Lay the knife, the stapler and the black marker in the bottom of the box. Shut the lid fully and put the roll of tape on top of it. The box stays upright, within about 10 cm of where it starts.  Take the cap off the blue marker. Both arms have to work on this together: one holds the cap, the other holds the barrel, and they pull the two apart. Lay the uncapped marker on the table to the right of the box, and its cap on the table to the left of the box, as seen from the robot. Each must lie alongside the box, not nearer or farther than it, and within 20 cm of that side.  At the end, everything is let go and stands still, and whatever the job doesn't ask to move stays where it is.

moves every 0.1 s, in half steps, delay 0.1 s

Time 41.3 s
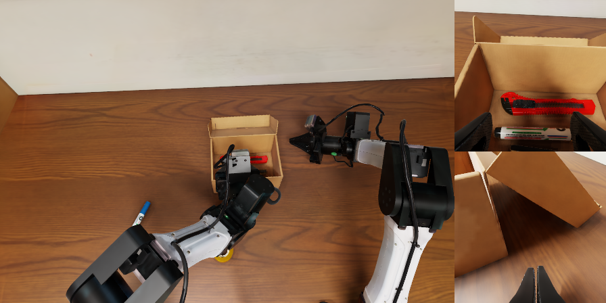C560 R541688366413535534537503593000 L499672338494543590600500506055

R501492506 L499520494494504503500
R502492504 L499520494494502503500
R500494502 L497520494494502503500
L497520494494502503500
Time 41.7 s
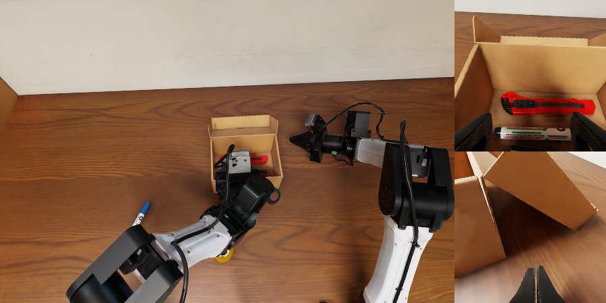C560 R541687366413535534537502593000 L499672338494543590600500506055

L499520494494502503500
L499520492494504503500
L499520494494504503500
R488500505 L499520494494502503500
R473502510 L497520494494502503500
R444510521 L497520494494502503500
R413522528 L499520494494502503500
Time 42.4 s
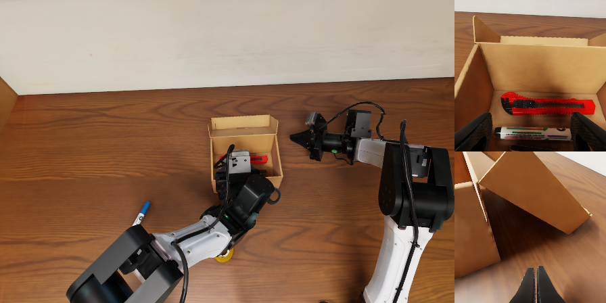C560 R541685368413533536538498593000 L499672338494543590600500506055

R395532535490500499500 L499520492494504503500
R400542541484504499500 L499520494494504503500
R435532556482508496500 L499520494494502503500
R454518568482508496500 L499520492494504503500
